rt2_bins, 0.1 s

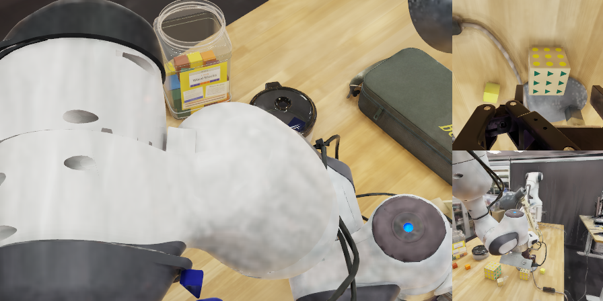R 590 -205 104, 36 9 -93, -22 97 1, 73. Camera 127 -459 1000, 32 53 -78, 86 -51 0

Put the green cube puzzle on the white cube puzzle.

0 129 128 127 128 128 128 44
